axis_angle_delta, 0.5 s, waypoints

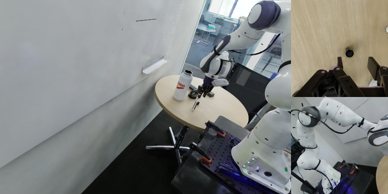R 368 -459 83, 0 1 -100, 42 91 1, 47. Camera 165 678 685, 42 -71 -56, -77 -61 19

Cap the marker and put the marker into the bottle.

position: 0.0 -0.3 -6.4; rotation: -0.86 -0.38 -0.34 0.5; gripper: 4.7
